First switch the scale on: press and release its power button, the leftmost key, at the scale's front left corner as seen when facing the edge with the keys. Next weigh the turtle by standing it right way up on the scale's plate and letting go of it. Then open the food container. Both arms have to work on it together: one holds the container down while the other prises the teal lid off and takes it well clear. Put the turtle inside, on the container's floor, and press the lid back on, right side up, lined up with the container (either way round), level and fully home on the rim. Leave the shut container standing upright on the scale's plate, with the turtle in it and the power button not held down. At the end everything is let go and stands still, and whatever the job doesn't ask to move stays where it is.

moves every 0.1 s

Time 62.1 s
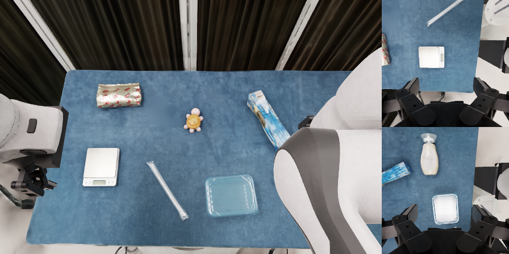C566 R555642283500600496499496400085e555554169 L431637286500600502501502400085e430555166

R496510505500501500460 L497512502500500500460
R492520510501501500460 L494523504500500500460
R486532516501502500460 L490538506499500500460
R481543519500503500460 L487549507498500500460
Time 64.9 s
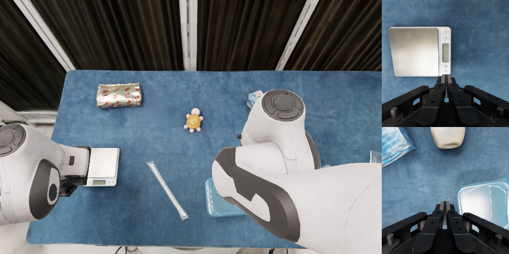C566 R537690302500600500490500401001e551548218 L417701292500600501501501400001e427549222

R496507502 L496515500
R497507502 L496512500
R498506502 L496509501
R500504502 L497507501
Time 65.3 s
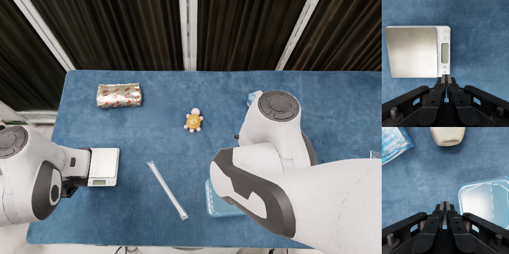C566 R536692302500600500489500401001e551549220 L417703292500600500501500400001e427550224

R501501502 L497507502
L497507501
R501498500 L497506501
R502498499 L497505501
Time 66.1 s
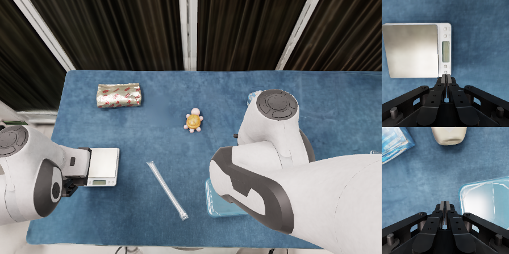C566 R536692303500600500489500401001e551549221 L416705292500600500500500400001e426551227

R502498498
R502498498
R502498498
R501498498
R501498498
R501498498
R501498498
R501499498
R501500498
R500500498
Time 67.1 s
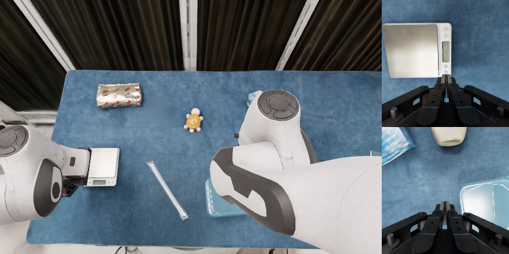C566 R536692303500600500489500401001e551549221 L416705292500600500500500400001e426551227

hold
hold
hold
hold
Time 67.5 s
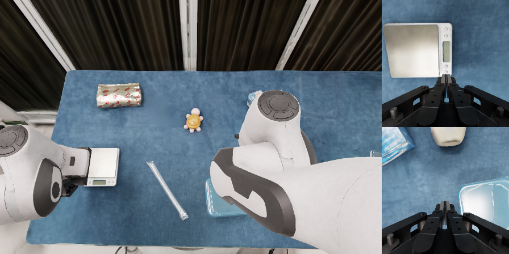C566 R536692302500600500489500401001e551549220 L416704293500600500500500400001e426550227

L501500498
L501500498
L501500497
L501500497
L501500498
hold
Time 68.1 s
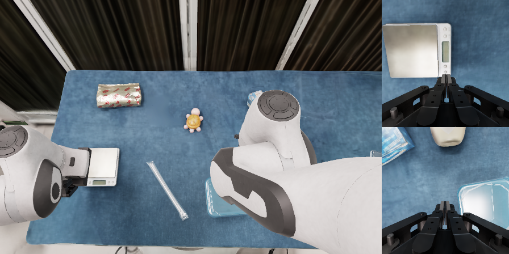C566 R536692302500600500489500401001e551549221 L416704292500600500500500400001e426550226

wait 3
R499511501 L499508500
R498521501 L499515500
R497530501500499500499 L498518501
R496536502 L498520502
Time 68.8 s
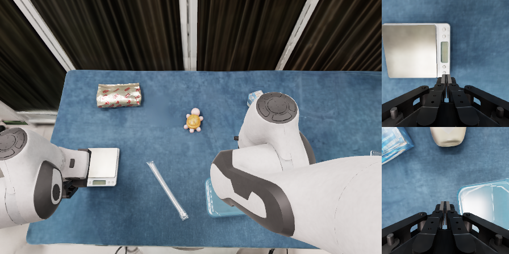C566 R536694302501600500490500400001e551549222 L416705291501600500501500400001e426551227

R496537503 L498521503
R496533504 L498519503
R496528505 L498518504
R497523506 L497516505
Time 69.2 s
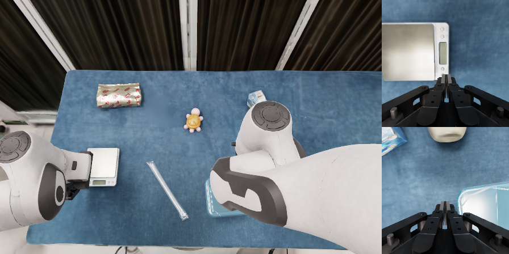C566 R536701301501600499491499400001e551551229 L416708291500600500500500400001e426552230

R497520507 L497515506
R497519508 L497514506
R498517508 L497513506
R498515508 L497515506
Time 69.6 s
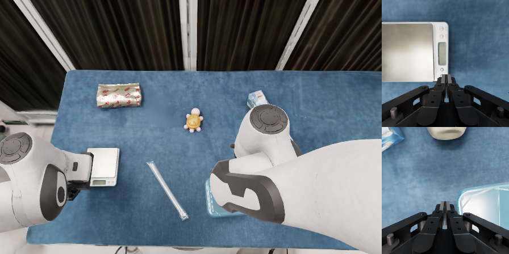C566 R536703301501600499491499400001e551552232 L416709290500600500500500400001e426552231

R498513508 L497517507
R498512508 L497517507
R498511508 L497515507
R499510507 L497513507
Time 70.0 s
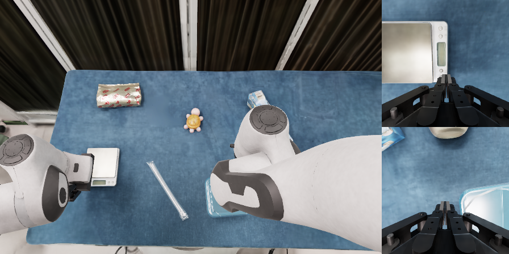C566 R535705301500600500491500400001e551552233 L416710290500600500500500400001e426553233

R499508505 L497511508
R498505503 L497510508
R498501501 L497510508
R499498500 L497510507
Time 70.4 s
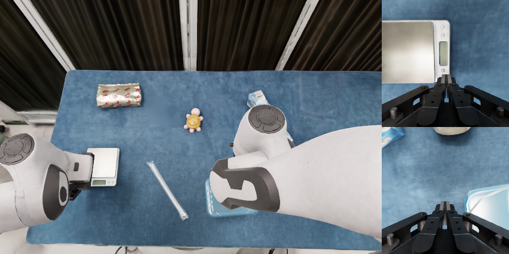C566 R535708303500600499490499401001e550554237 L416711291500600500500500400001e426553234

R500496499 L498509504
R501496499 L499506502
R501496498 L500505500
R500500500 L500500500
hold
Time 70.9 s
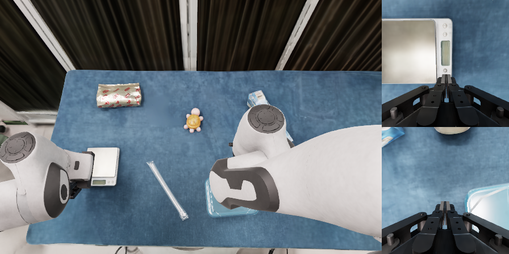C566 R535708303500600499490499401001e550554237 L416712292500600500500500400001e426554236

hold
hold
hold
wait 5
R500500494 L500487499
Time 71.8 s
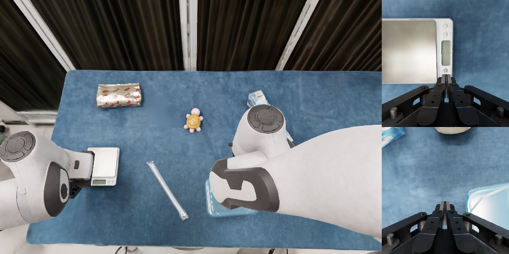C566 R535707303500600500490500401001e550554237 L415712293500600500500500400001e426554236

R500500489 L500473499
R500499485 L508461504501505500540
R500498481 L516451510502510500540
R500497479 L534455521502521500540
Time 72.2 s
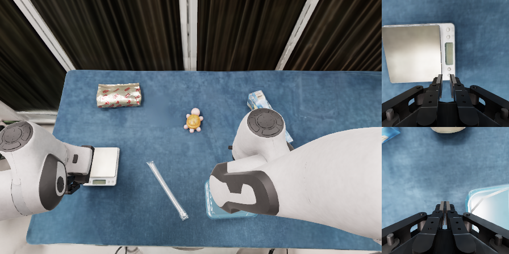C566 R535708301500600500490500401001e550554237 L417706295501600499494499400019e427552231

R500495477 L548464529502530501540
R500494476 L559476536502537501540
R500493476 L564485539501540501531
R499493477 L564490540500541501519
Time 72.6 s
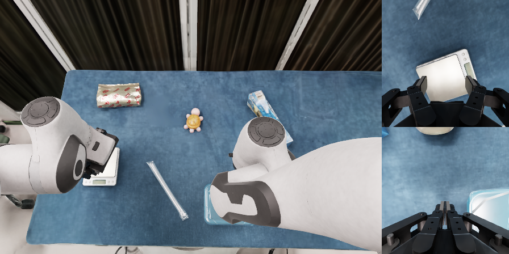C566 R535708297500600499490499400001e550553235 L432699305501600500465501406061e430551228

R499493478 L562494541500541501507
R499493483 L561497542500541502500
R499494487 L561498542500541502500
R499485495 L562497541500540502500
